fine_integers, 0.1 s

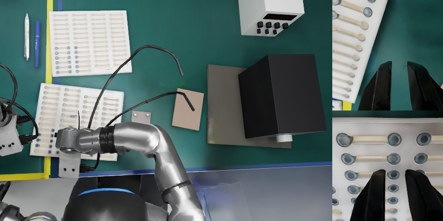R 188 104 27, -1 0 -100, 12 99 0, 17. L 247 258 75, -1 0 -100, -23 97 0, 13. Camera 143 -6 846, 17 -18 -97, -4 -98 17
18844,10442,2746,-1932,-31218,13,1651,24656,25793,7508,3673,-31135,-22,1349

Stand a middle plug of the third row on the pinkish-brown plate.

18901,10232,2468,-1839,-31264,136,0,24663,25791,7490,3684,-31123,-10,1390
